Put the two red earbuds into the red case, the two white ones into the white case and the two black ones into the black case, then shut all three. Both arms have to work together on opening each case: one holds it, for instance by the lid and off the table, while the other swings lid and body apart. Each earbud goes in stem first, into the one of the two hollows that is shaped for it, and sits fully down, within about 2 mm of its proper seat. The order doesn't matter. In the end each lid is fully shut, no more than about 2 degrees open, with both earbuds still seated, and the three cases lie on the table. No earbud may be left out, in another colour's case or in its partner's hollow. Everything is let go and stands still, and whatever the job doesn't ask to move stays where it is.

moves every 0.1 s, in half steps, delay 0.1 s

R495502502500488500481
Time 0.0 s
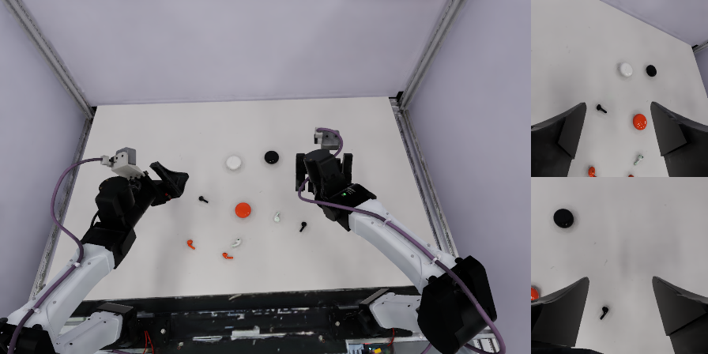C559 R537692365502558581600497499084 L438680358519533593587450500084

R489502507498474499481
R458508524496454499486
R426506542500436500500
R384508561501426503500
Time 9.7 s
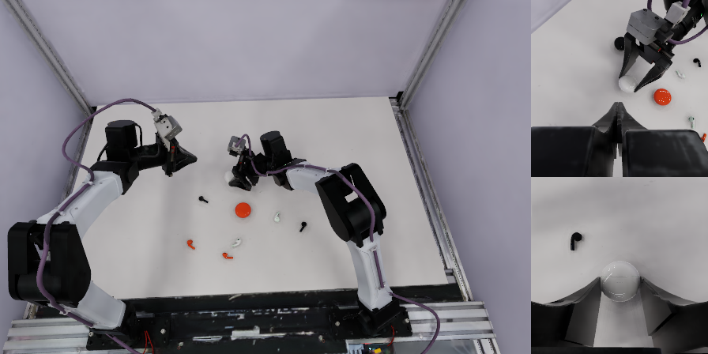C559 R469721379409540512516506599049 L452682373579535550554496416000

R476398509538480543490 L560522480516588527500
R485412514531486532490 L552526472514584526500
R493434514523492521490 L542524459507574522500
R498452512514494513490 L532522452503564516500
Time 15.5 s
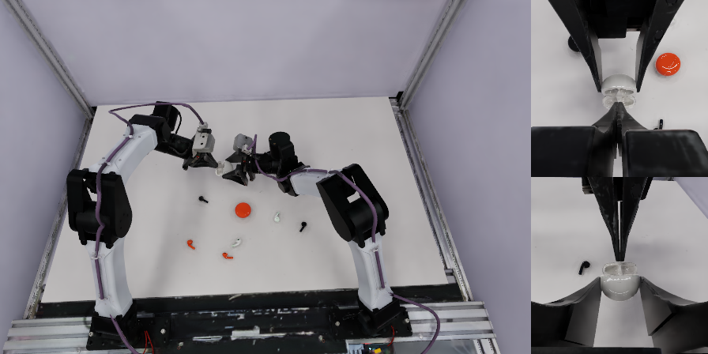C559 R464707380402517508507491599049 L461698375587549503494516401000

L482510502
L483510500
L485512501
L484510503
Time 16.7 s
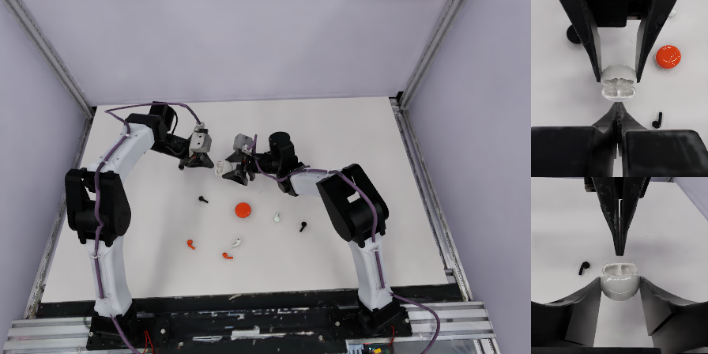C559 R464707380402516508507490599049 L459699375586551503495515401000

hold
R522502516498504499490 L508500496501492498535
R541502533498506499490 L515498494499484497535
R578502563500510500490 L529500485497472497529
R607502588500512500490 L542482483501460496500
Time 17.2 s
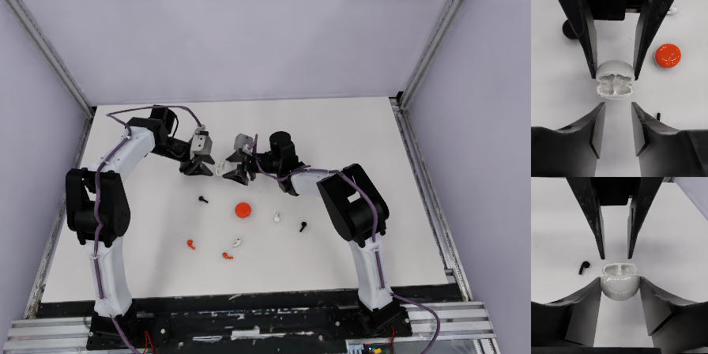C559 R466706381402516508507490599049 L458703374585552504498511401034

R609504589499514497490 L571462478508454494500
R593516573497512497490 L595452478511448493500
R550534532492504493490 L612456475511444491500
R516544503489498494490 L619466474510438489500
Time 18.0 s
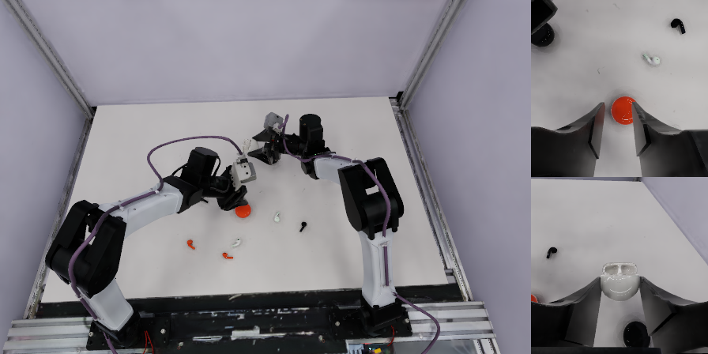C559 R484701396403513518516488598049 L487708353575558533536505407035

R501536498491500495490 L607484473510420482500
R501524498495500496490 L600494475511414481500
R500508500 L568508494509416480500
R497496501 L537526509504420482500
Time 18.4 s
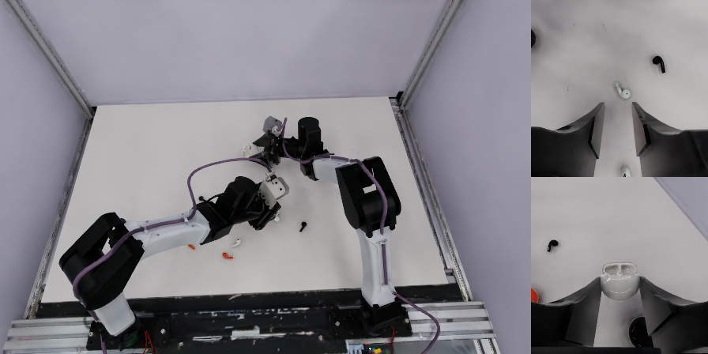C559 R484707396403517517516492598049 L506709343563557553560507420035

R499494502 L508528526506438483500
R499494502 L498514535508456482500
R499494502 L503490533513472481500
R497494501 L507482523512482483500
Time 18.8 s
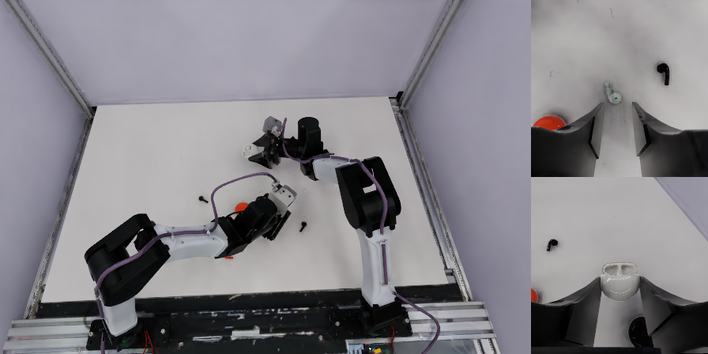C559 R484707396403517517516491598049 L509717342549558565577507436035

R499494502 L506480515510488484500
R500496500 L504484512509490486500
R500496500 L505486510508492488500
L506486508508492488500
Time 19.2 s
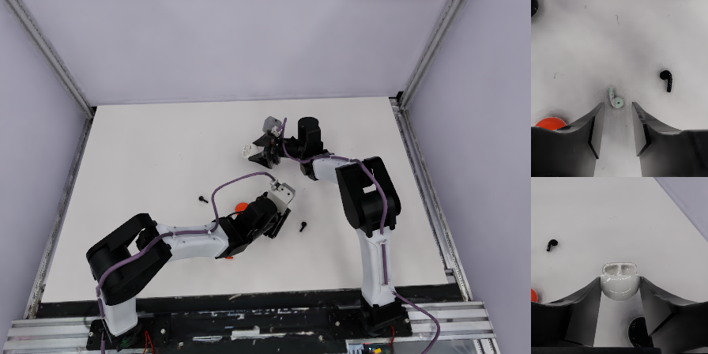C559 R484707396403517517515491598049 L510717344548556568579506439035

L506486508508494490500
L506486508506496489500
L508486507505498493500
L507490505
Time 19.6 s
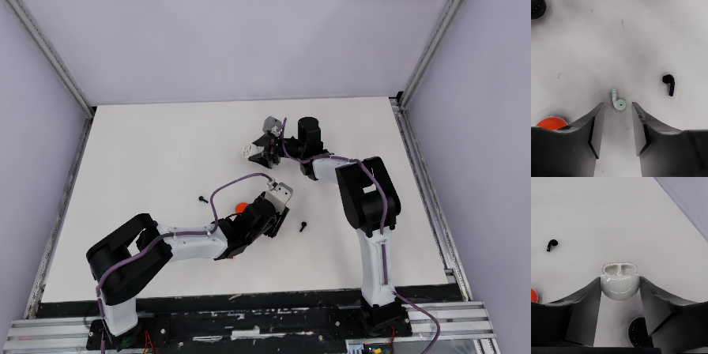C559 R484707396403517517515491598049 L509716345547553570581505442035

L504494501
L503496499
hold
hold
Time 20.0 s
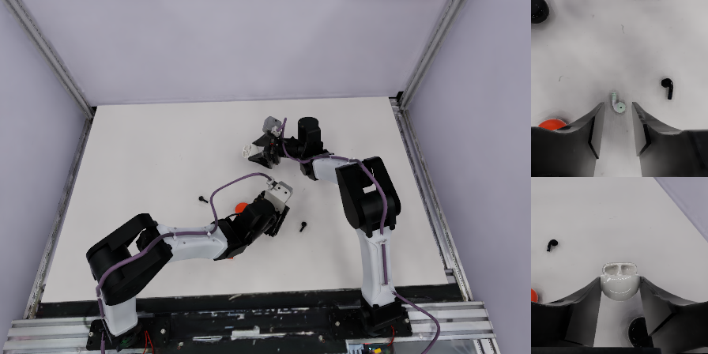C559 R484707396403517517516491598049 L510715345548551571582504442035

hold
L503512499
L503522497
L503524497
L501532496
L499532496
L499532496
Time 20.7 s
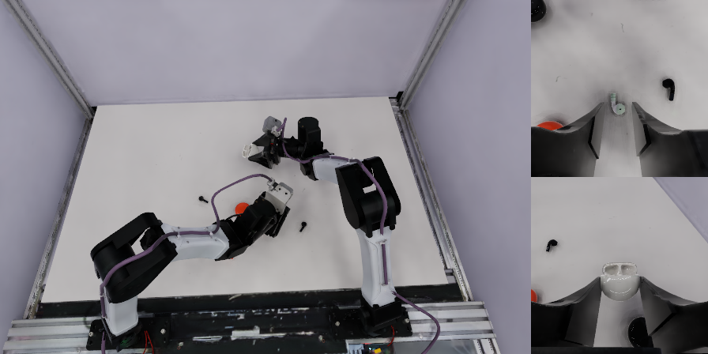C559 R484707396403517517516491598049 L510718346548551571582504442035

L499532496
L499524496
L499524496
L499524496
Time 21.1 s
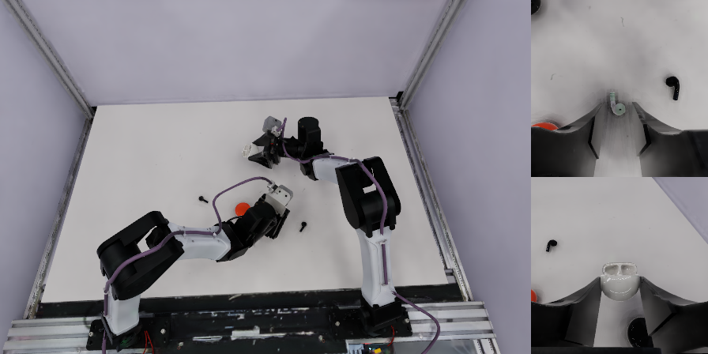C559 R484707396403516517516491598049 L510721346548551571582504442035

L499524496
L498522493
L498516493
L498512495
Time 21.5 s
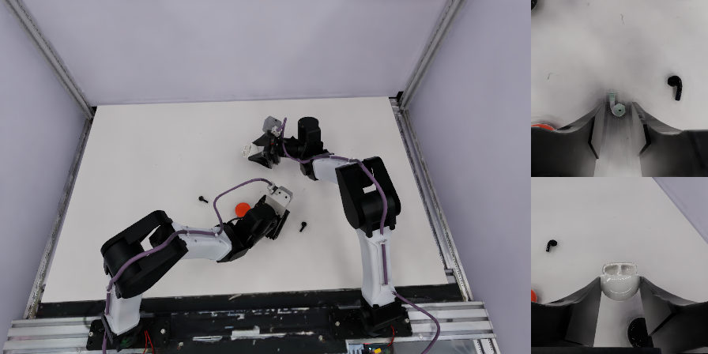C559 R484707396403516517516491598049 L510722346548551571582504442035

L498512495
L498512495
L498512495
L498510495
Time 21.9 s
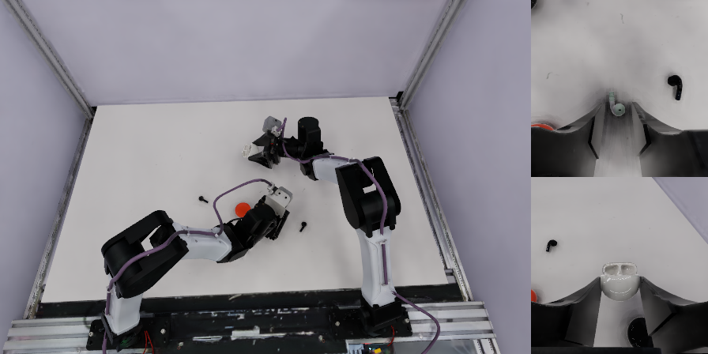C559 R484707396403516517516491598049 L510723346548551571582504442035

L498508495
L497508497
L497508497
L497508497
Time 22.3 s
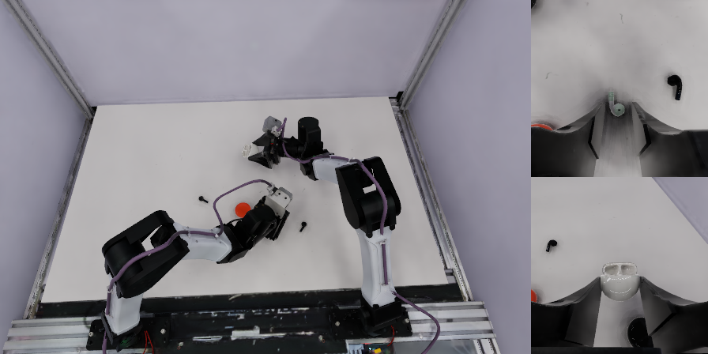C559 R484707396403516517516491598049 L511723346548550572582504442035

L497506497
L497506497
L497506497
L497506497
L497506497
L497506497
L497506497
L497506497
L497506497
L497506497
L497506497
L497506497
L497506497
L497506497
L492498497
L486488497
L486490497
L486490497
L488496498
L489502501
L487504500
L487504500
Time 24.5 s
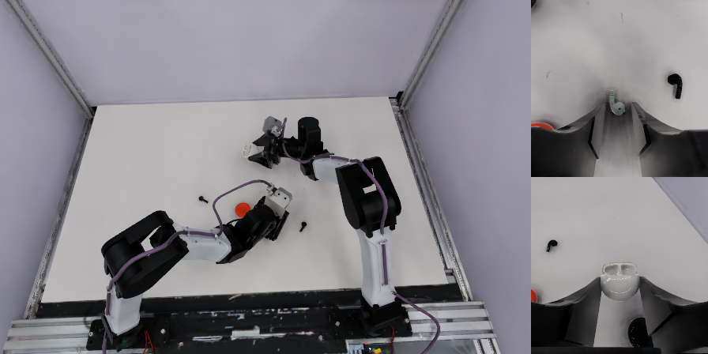C559 R484707396403516517516491598049 L510723345548550572582504442035

L489504501
L489504501
L489504501
L489504501
L490504499
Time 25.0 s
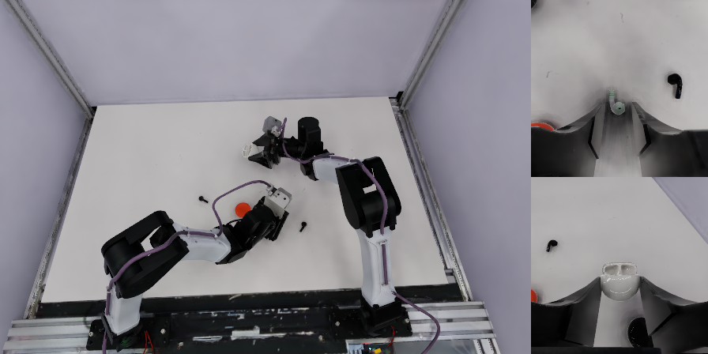C559 R484707396403516517516491598049 L510723345548550572582504442035

L492504497
L492504497
L492504497
L494504498
L494502498
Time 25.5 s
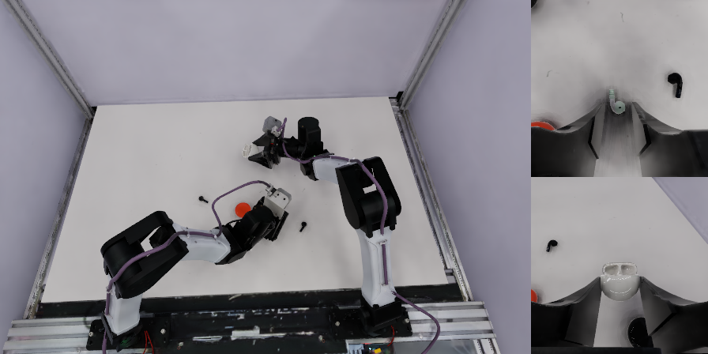C559 R484707396403516517516491598049 L510723345548550572582504442035

L496500499
L496500499499498502465
L496500499499498502465
L497500503499498502477
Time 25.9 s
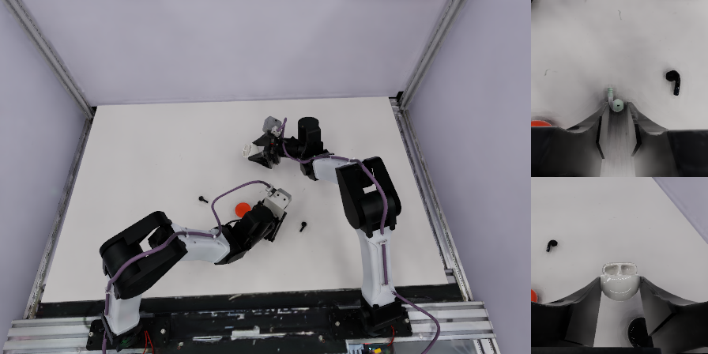C559 R484707396403516517516491598049 L510723344549551571581503441020

L497500503500498500485
L497498503500498500485
L497498503500498500485
L497484503
L499466504
L499438504
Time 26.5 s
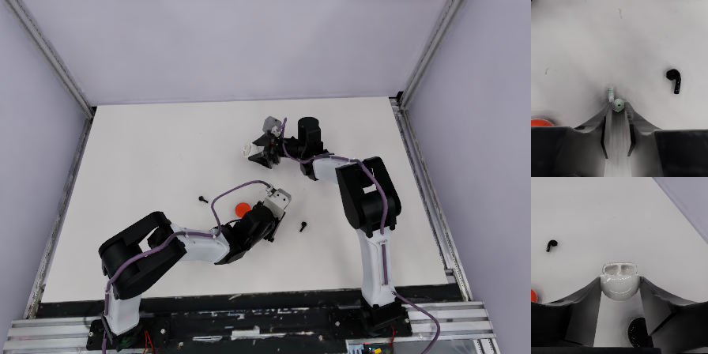C559 R484707396403516517516491598049 L509723344548552570581504441017

L504410508
L499404510499486489490
L499396516499476478490
L480384521493456464490
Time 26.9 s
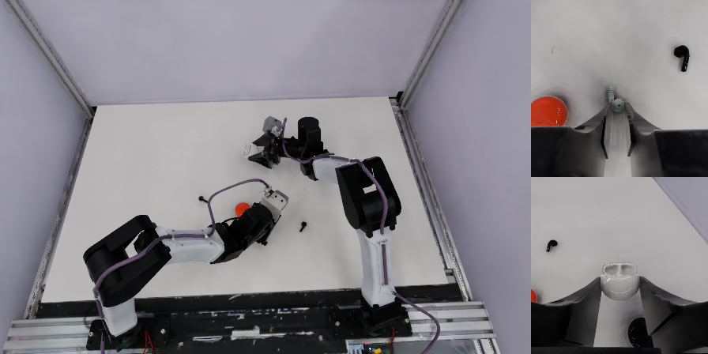C559 R484707396403516517516491598049 L503722340542563566581507442017

L459372522488438456490
R485518488501496504490 L431366523483426452490
R472536476501494509490 L407372517479422450490
R441548446500492513490 L393392509476424454490
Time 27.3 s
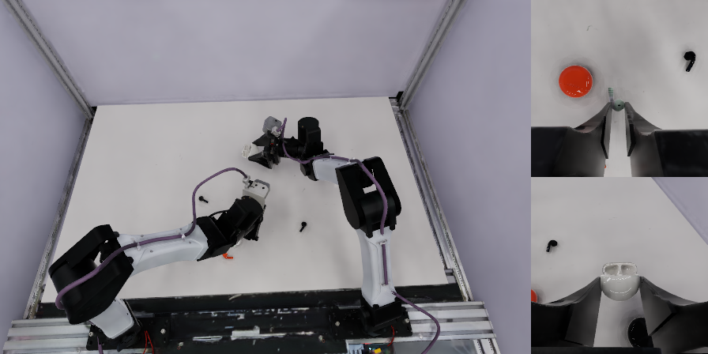C559 R484707395403516517516490598049 L493710340530567567593495464017

R415560422499490515490 L385410502474426459490
R395564406497492516490 L386418500473428463490
R391558405495496515490 L388422499473432463490
R395540411497500516490 L390422500473434461490
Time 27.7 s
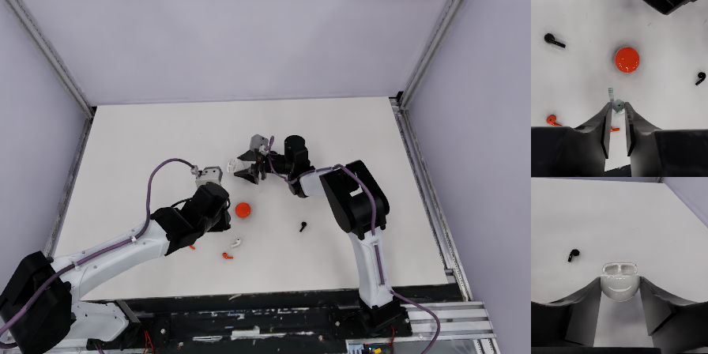C559 R470712381401510510509490599049 L470700340512576564598482502017

R399524418499502515490 L394416501476436460490
R402514422499504515490 L398408507476436458490
R402516422497506514490 L402402513478438459490
R403516420495506513490 L407404517478436459490
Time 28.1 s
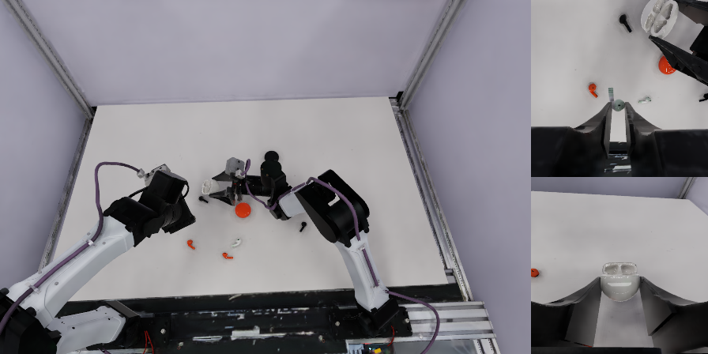C559 R452712365400503505504489599049 L446694338499587549588478541017

R405516420494506513490 L412414516478436461490
R406506423494506513490 L426424517477436462490
R407494425495506513490 L438434521476436464490
R427478449495506515490 L459448528476436466490
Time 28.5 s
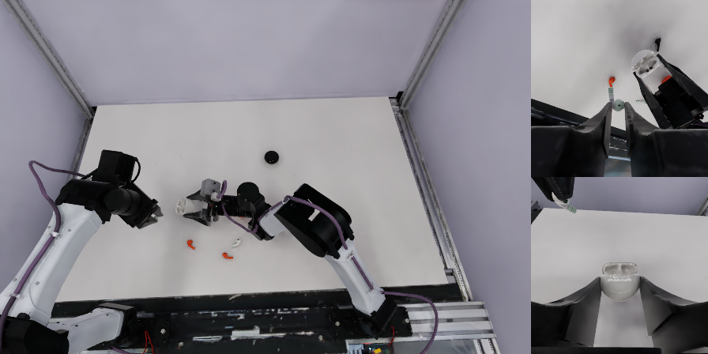C559 R436710348400497501502489599049 L427686338496595531564479574017

R443462474496506518490 L472456533478436467490
R468468506497508514490 L500466538477434469490
R485480524499510510490 L520474545478432471490
R491492526499508508490 L538480549483438475490
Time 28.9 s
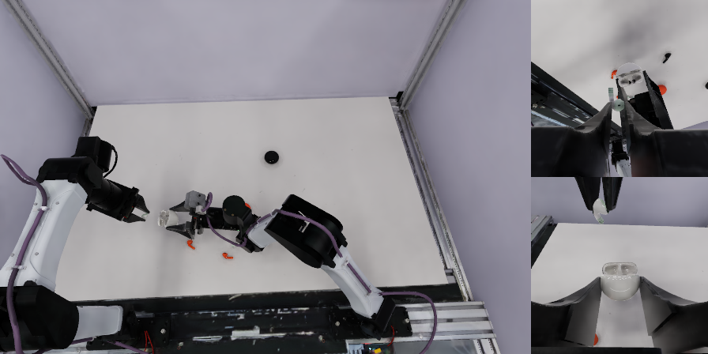C559 R428706339400493500501491600049 L419685337501600508535492593017

R492494523500506506490 L547486552488444479490
R491494520500506506490 L546492550501460485490
R493496521500506506490 L548498551511474491490
R493498519500504506490 L542502550517486493490
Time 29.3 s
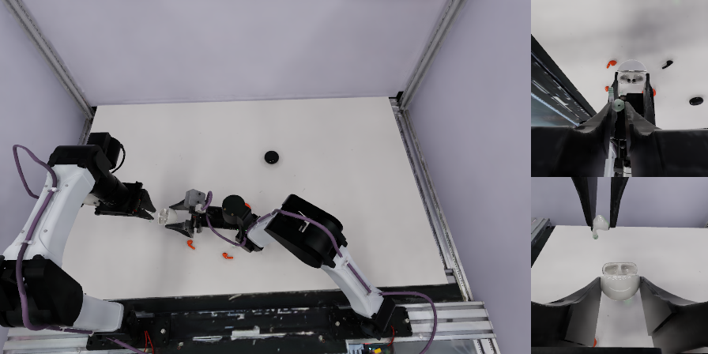C559 R428704340400491502502491600049 L422687338507600494512505599017

R498508512 L536508549519490494490
R502516507 L527504552521492495490
R502512505 L521496556523494495490
R503502503 L516488556525496496490
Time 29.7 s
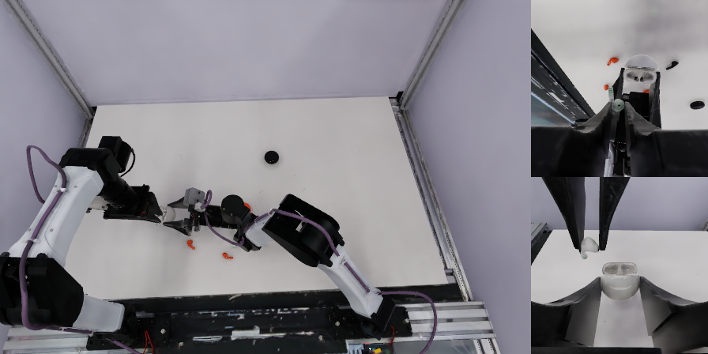C559 R427705342401489503504491600049 L426690337508599491508508599016

L514488556525498496490
L515488554525498496490
L516488552525498496490
L515488550523498495490
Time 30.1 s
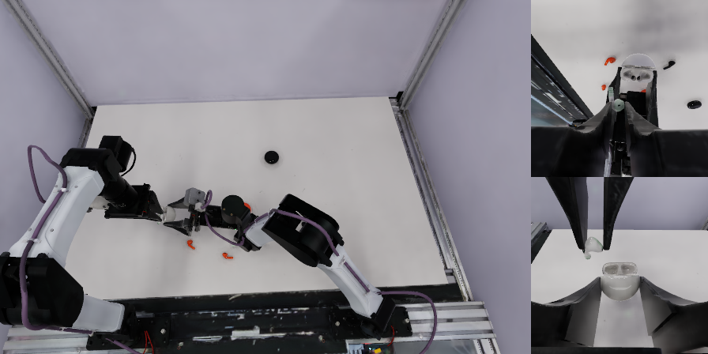C559 R427705342401489503504491600049 L426690338508599493507506600016

L509488541518498496490
L506488532516498497490
L503490522511500498490
L501490515507500498490
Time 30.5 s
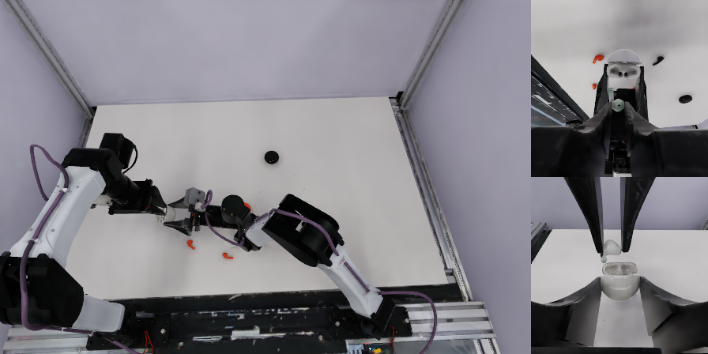C559 R427705342401489503504491600049 L427689342510600500506500600016

L499492508
L499492504
L497496501
hold
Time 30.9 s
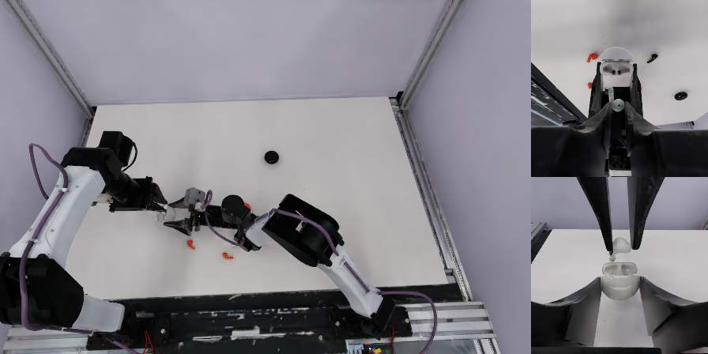C559 R427705342401489503504491600049 L428688344510599502506497600016

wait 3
L505512491507498498509
L512522485512494496500
L512524485513494494500
L515526488510494495500
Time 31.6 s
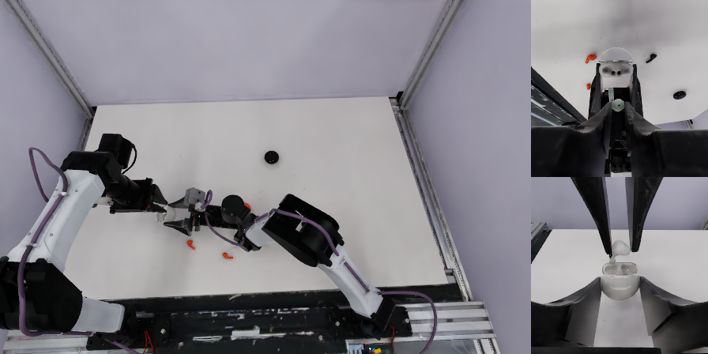C559 R427705342401489503504491600049 L428690343511599505505494600017

L518524502507496498500
L520532503
L517532500
L511528499
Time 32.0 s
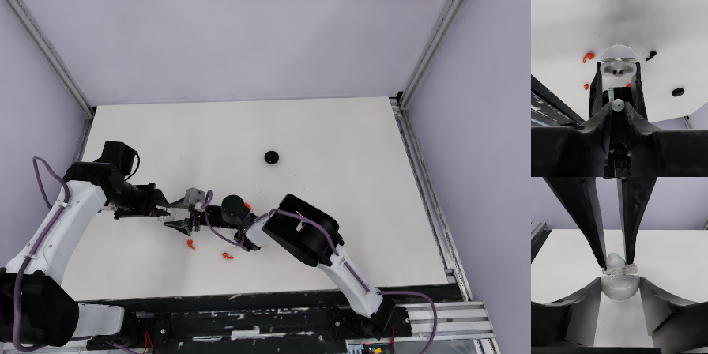C559 R427705342401489503504491600049 L430691342512599510504490599017

L503530499
L501532498
L498538495
L498534495
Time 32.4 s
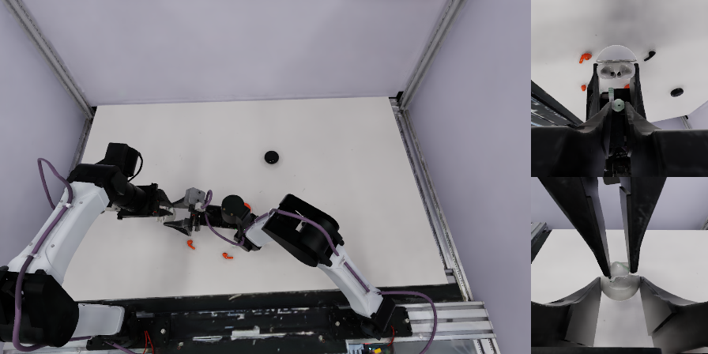C559 R427705342401489503504491600049 L431693343513599511504488599017

L498528495
L498524495
L498524493496498501500
L498524493494498500500
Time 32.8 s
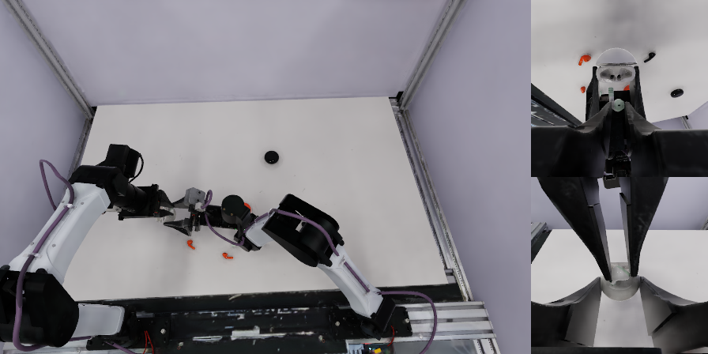C559 R427705342401489503504491600049 L431694343513598512504488599017

L499524491494498500500
L498520493494498500500
L499512496
L498506499
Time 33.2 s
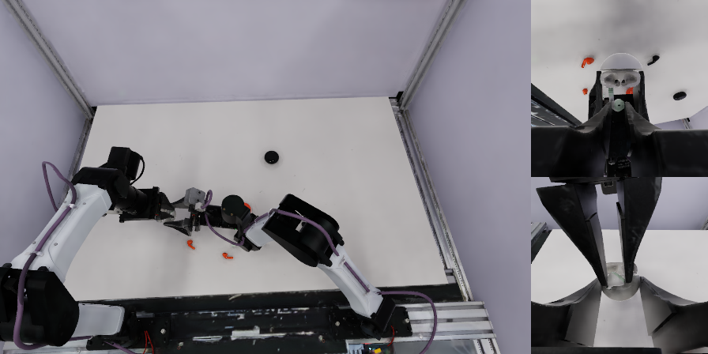C559 R427705342401489503504491600049 L431696342513599510504490599017

hold
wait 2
L497508501
L493514502
L484514503
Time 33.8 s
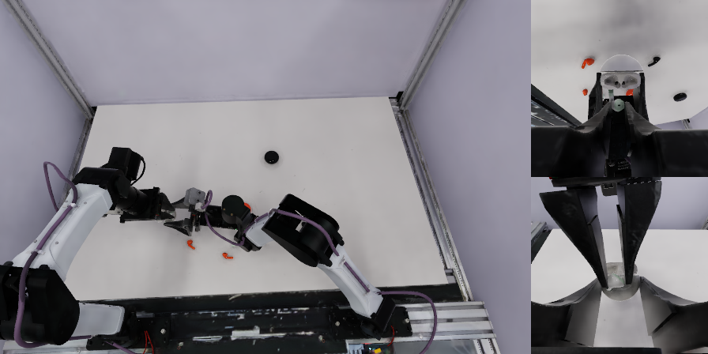C559 R427705342401489503504491600049 L431697342513599509503490599017

L476512502
L475506504
R499496502 L470506502502500507500
R499496502 L465506503503500510500
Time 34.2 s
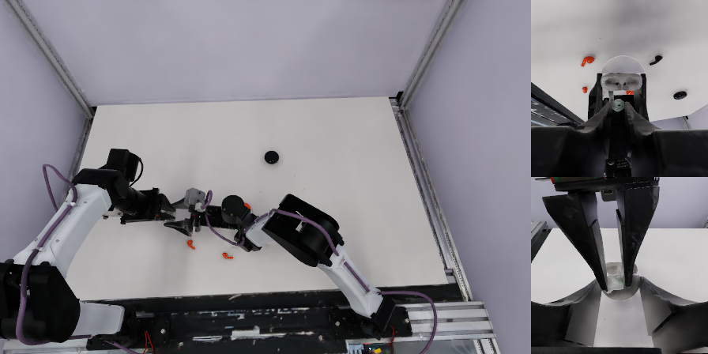C559 R427706342401490503504492600049 L431698342517598508502491600017

R497496501 L463506502503500510500
R497496501 L459506503502500511500
R497494501 L457506502502500513500
R499494502 L461506501502502513500
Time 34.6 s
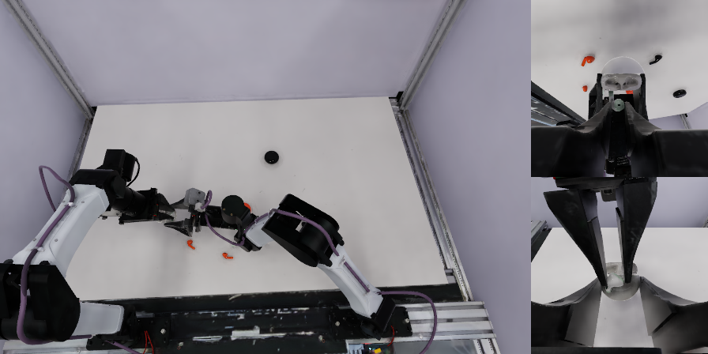C559 R427706342401490503504492600049 L430698342520598508502491600017

R499492502 L468504500501502515500
R497492501 L471504498501500515500
R497492501 L471504498501500515500
R497492501 L470504500501500515500
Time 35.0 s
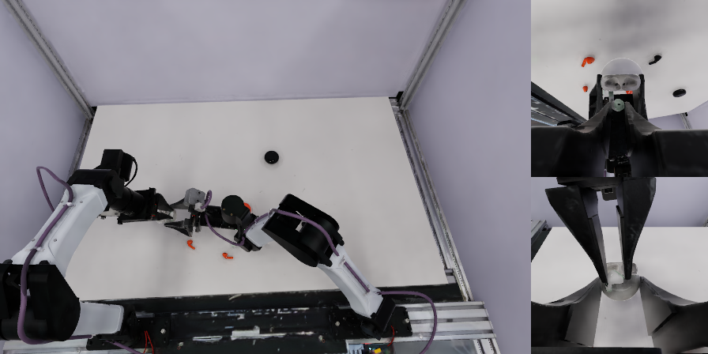C559 R427706342400491503504492600049 L430698342520598508503491600017

R499492502 L471504498501500515500
R499492502 L471504498501500515500
R498492499 L471504498501500515500
R497492501 L473504499501500515500
R497492501 L473504499501500515500
R499492502 L475504500501498515500
R499492502 L477504500500498513500
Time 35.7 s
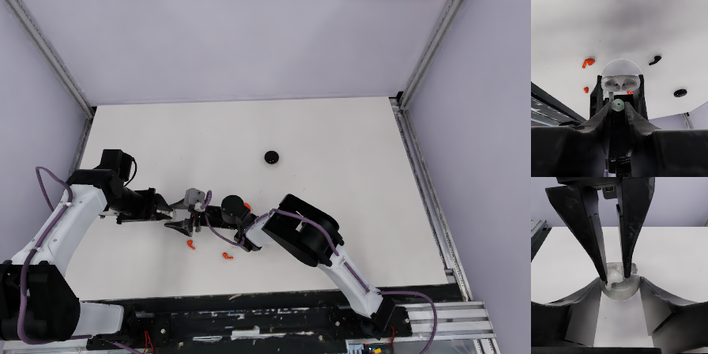C559 R427706342400491503504492600049 L429698342519598509504490599017

R500492500 L483502500499498510500
R498492499 L489502501
R497492501
R497494501 L508496503
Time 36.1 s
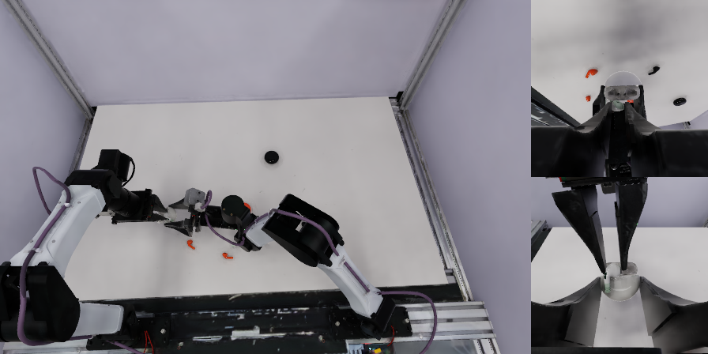C559 R427706342400490503504492600049 L425698342511599509504491599017

R499494502 L512494502500500494500
R499496502 L515494501501500492500
R500496500 L515494501501500492500
R498496499 L515494501501500492500
L515496501501500492500
L515496501501502492500
L513496500500500494500
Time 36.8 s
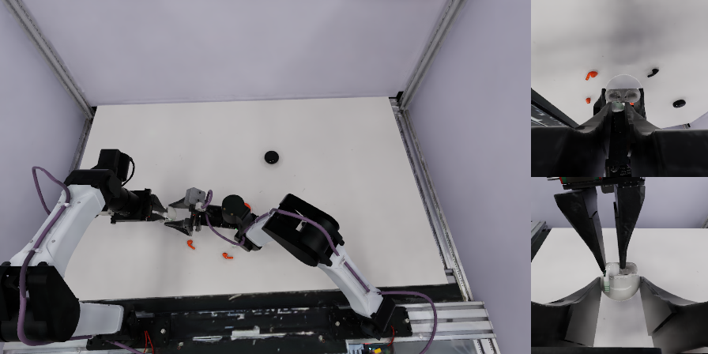C559 R427706342401490503504492600049 L425698342510599509504490599017

L508498501
L508498501
L506498500
L509498499
